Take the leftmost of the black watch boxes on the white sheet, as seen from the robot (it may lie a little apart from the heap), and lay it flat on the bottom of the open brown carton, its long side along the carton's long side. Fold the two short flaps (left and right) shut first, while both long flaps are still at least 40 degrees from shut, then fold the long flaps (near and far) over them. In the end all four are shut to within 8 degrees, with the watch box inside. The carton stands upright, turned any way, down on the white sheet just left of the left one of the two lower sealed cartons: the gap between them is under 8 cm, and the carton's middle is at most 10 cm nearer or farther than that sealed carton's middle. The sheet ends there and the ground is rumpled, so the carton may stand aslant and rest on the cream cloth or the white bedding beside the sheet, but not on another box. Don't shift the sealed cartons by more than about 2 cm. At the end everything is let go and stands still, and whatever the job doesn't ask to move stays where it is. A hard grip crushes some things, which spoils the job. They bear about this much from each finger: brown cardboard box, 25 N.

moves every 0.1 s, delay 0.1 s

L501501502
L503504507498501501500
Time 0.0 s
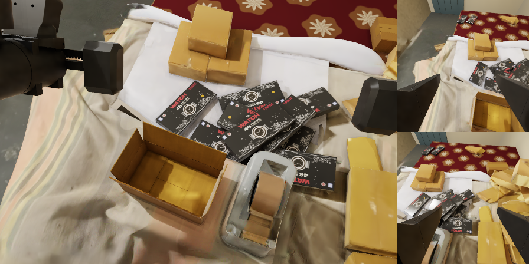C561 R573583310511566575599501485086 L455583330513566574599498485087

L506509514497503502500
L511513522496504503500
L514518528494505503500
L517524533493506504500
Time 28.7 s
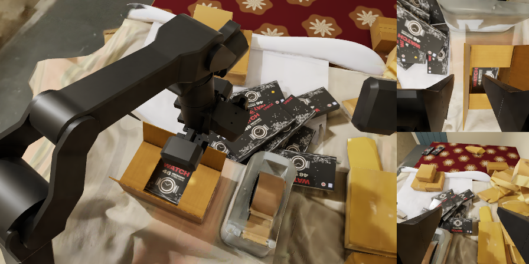C561 R573583310511566575599501485086 L501628319509599493462497408043

L492502548499500491500
L492502538500500493500
L495502523499500496500
L498501509
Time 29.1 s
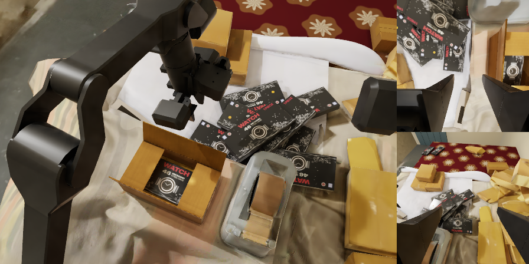C561 R573583310511566575599501485086 L498630336520598491462499408043

hold
hold
hold
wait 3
L499506498500500499540
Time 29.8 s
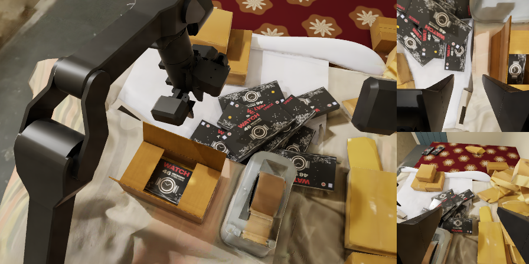C561 R573583310511566575599501485086 L498630337521597490462498408043

L499511496500500498540
L498513494500500498528
L497511493500500498506
L496507490499500498500
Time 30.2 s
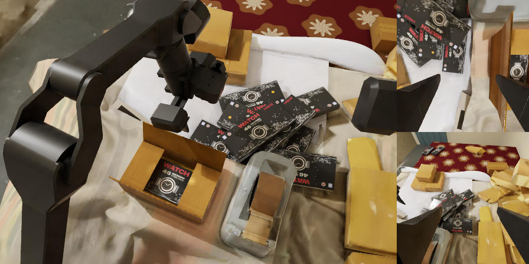C561 R573583310511566575599501485086 L498633336523597490462499408087

L495505489499500497500
L495504488499500497500
L495504487499500497500
L494503487499500497500
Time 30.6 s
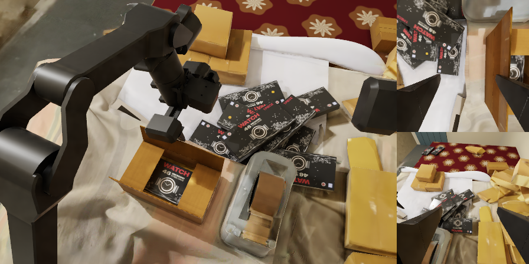C561 R573583310511566575599501485086 L496636331526596488462499407086

L495504487498500497500
L495505489499500497500
L495507489499500497500
L496509490499500497500
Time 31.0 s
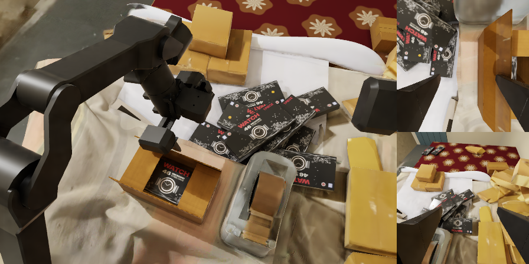C561 R573583310511566575599501485086 L494637326530594486462499407086

L497510491498500496500
L497511492498500496500
L497512493498500496500
L497511493499501497500
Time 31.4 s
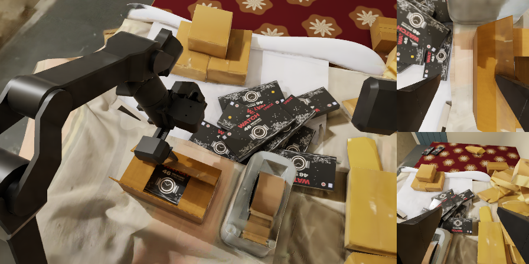C561 R573583310511566575599501485086 L492641322535592484462499407086

L497511492499501497500
L496507490
L495503489
L496500493
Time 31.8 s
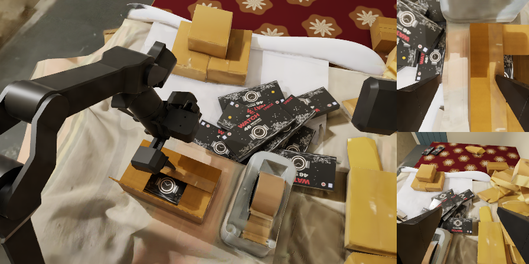C561 R573583310511566575599501485086 L491645318538591483462499408086

L497500494
L497500492
L496500491
L497502493
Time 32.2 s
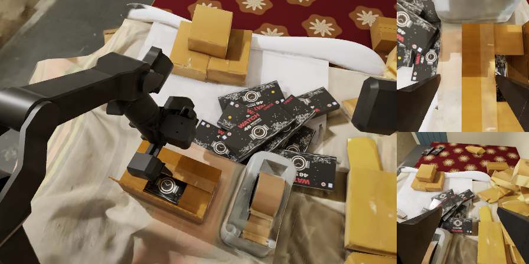C561 R573583310511566575599501485086 L490645315538591483461499408086

L497504495
L498505496
L499503498
L499503499
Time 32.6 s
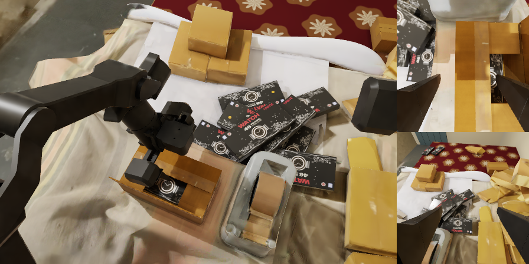C561 R573583310511566575599501485086 L489646313538591483461499408086

L500504499
L499505500
L499505500
L500504500
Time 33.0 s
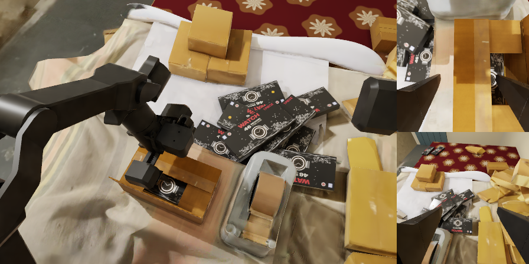C561 R573583310511566575599501485086 L488648313538591483461499408086

L500504500
L500505500
L499505498
L499504498
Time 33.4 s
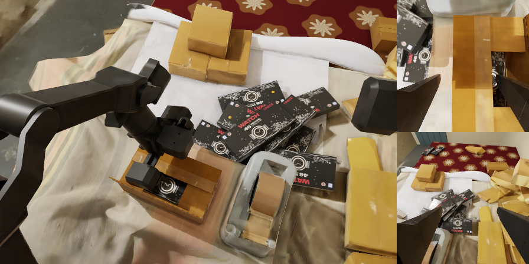C561 R573583310511566575599501485086 L488649312538591483461499408086

L499504499
L499505499
L500504499
L499503499
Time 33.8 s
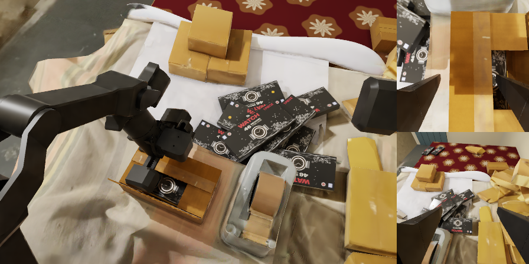C561 R573583310511566575599501485086 L488651312538591483461499408086

hold
hold
hold
hold
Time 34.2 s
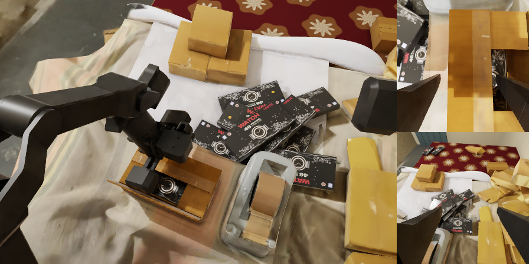C561 R573583310511566575599501485086 L488652311538591483461499408086

L500500500500500500495
L500500499500500499495
L500500500500500500492
L500500500500500500492
L500500501500499500492
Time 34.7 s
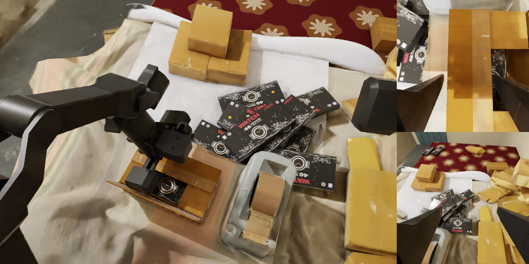C561 R573583310511566575599501485086 L488652311539591483462499408076

L500500500500500500492
L500500500500500500492
L501500500500500500492
L500500500500500500495
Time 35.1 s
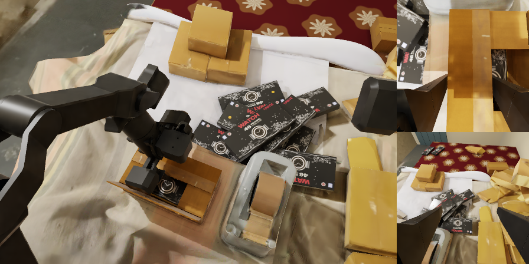C561 R573583310511566575599501485086 L488652311539591483462499408061

L500500500500500500492
L500500500500500500492
L500500500500500500495
L500500500500500500492
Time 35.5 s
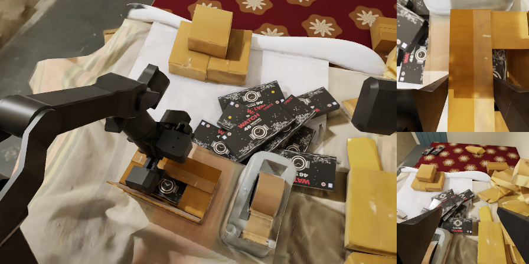C561 R573583310511566575599501485086 L488652312539591483462499408053

L500500500500500500495
L500500500500500500495
L500500500500500500506
hold
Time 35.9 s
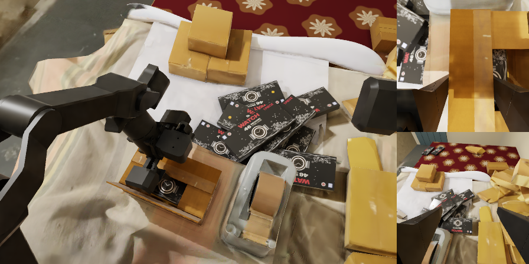C561 R573583310511566575599501485086 L488652312539591483462499408053

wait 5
L498498502500497500500
L495493509502490500500
L490486518505481501500
L484479526507473500500
L481475528507469499500
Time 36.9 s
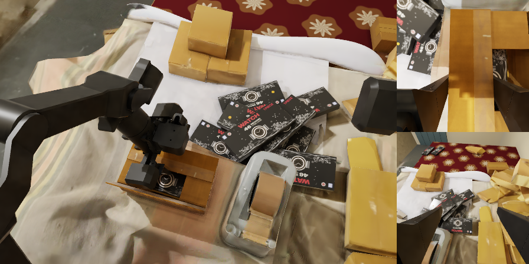C561 R573583310511566575599501485086 L485648316540591494479503402053

L479473528507468497500
L480473524507470496500
L483477518506476496500
L488485512504484498500
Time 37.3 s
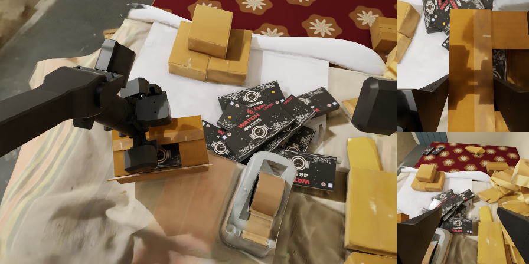C561 R573583310511566575599501485086 L477638327539590520521512403053

L495493505502494499500
L499498501
hold
hold
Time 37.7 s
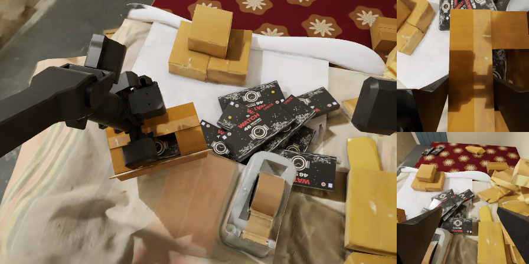C561 R573583310511566575599501485086 L475636328538589526530514406053

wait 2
L500500504500499500500
L499499513500496500500
L496497527501492501500
L493498539502487501500
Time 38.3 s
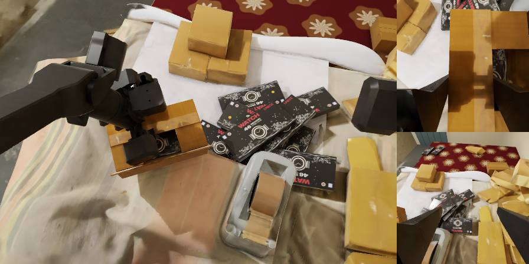C561 R573583310511566575599501485086 L475636332537589527533514407053

L490498550503483501500
L487499558503481501500
L485500564504479501500
L482503567505477500500
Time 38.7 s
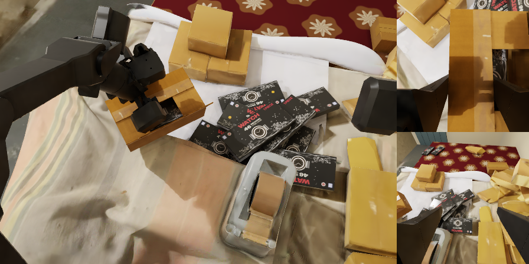C561 R573583310511566575599501485086 L471636352528588538553518417053

L479506568505475500500
L476508567506475499500
L475510563507475498500
L473512558507476498500
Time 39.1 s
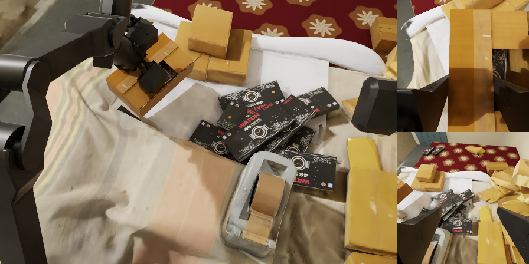C561 R573583310511566575599501485086 L463640378512585551577524441053

L473512552507477497500
L475513544507479497500
L477511536507482497500
L480511528506485498500
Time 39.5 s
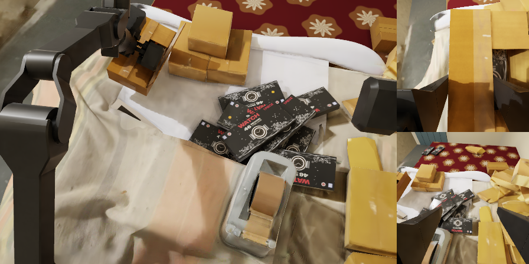C561 R573583310511566575599501485086 L453647398498580560592525469053

L486507520505489498500
L491504512503493499500
L496501504
L499498502
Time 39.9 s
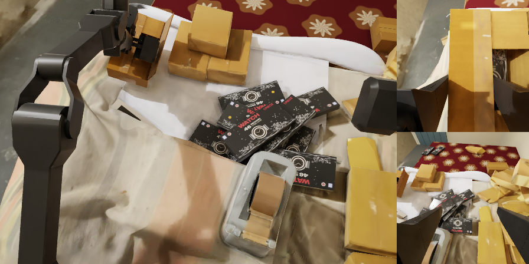C561 R573583310511566575599501485086 L448650404491577563595525484053

hold
hold
hold
hold
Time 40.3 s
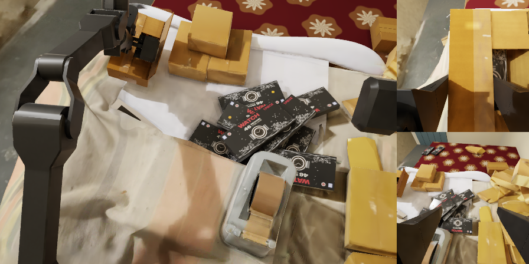C561 R573583310511566575599501485086 L448650405491577564595525484053

hold
L502504502
L506510503499500500500
L504508502
L503506501499500500500
L504506502499499500500
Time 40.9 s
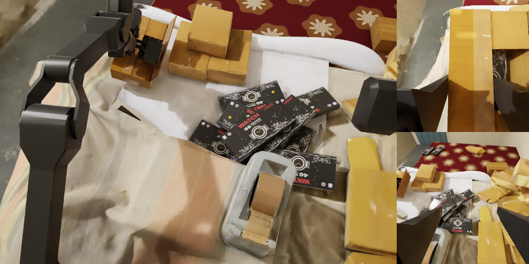C561 R573583310511566575599501485086 L450653405491577563595525483053

L504506503
L504508502
L503506502499500500500
L502507502
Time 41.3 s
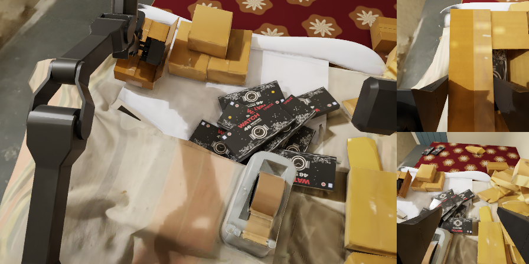C561 R573583310511566575599501485086 L452655406490578562595525483053

L502503501
L501504500
L501504501
L500505501
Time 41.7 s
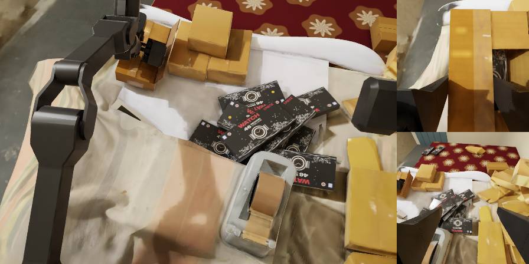C561 R573583310511566575599501485086 L452657406490578562595525484053

L500505500
L499505500
L500504501
L500506500
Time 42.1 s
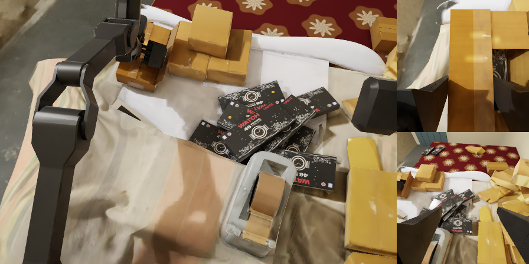C561 R573583310511566575599501485086 L452659407490578562595525484053

L500506500
L499506500
L500505500
L500505500
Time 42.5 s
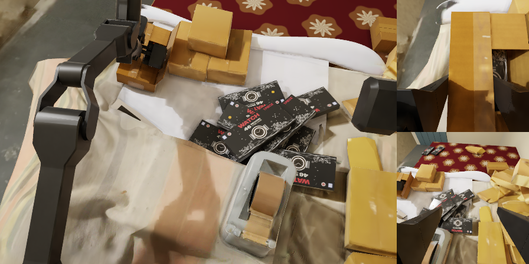C561 R573583310511566575599501485086 L452660407490578562595525484053

L500507500
L500507500
L500507499
L500505499
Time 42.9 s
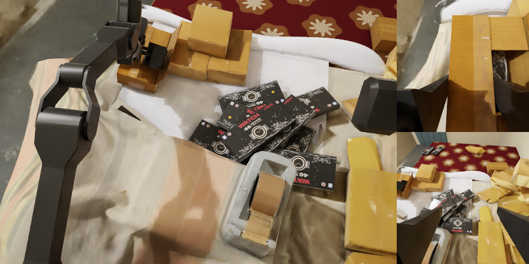C561 R573583310511566575599501485086 L452661408490578562595525484053

L500503499
L500502499
L500503499
L500502499
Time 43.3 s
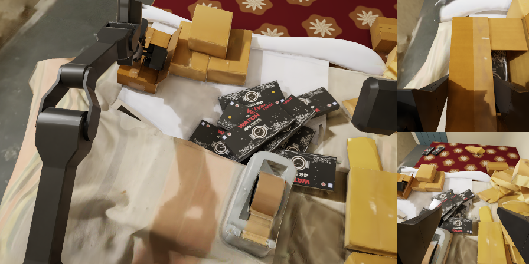C561 R573583310511566575599501485086 L452662407490578562595525484053

hold
hold
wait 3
L501499500500500500526
L500499500500500500526
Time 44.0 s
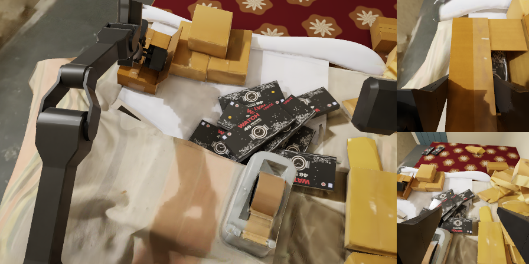C561 R573583310511566575599501485086 L452663407490578562595525484058

L501500500500500500516
hold
hold
hold
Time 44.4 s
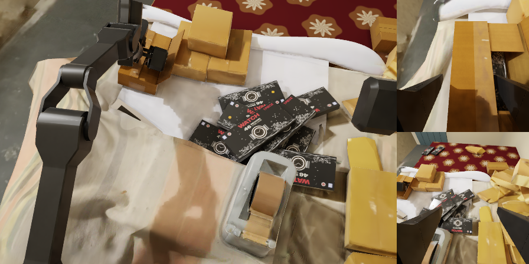C561 R573583310511566575599501485086 L452663407490578562595525484079

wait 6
L501494498
L505476491
L511457482
L513448474
L512454472
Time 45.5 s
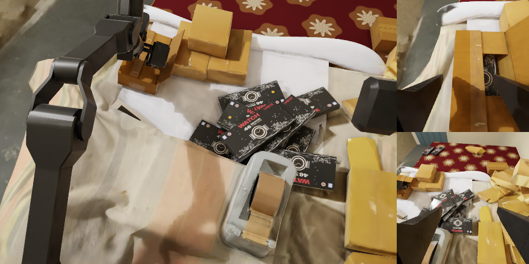C561 R573583310511566575599501485086 L455652402490578561595525484079

L508470480
L502487491
L500497498
hold
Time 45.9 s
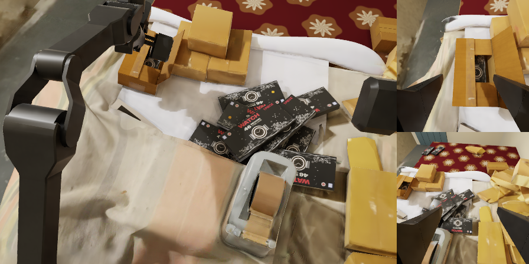C561 R573583310511566575599501485086 L458641396490578562595526484079

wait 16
L528509502500501500500
L579525502501502499500
L597530497501503499500
L558517495
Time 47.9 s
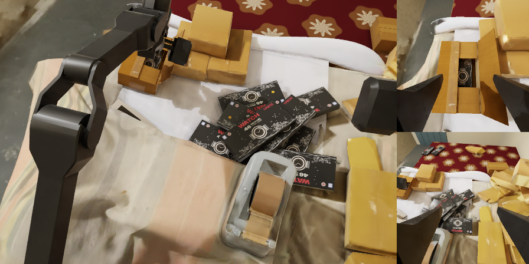C561 R573583310511566575599501485086 L476647396491578563595525482079

L512504499
L493498503
L498498501
L503499499
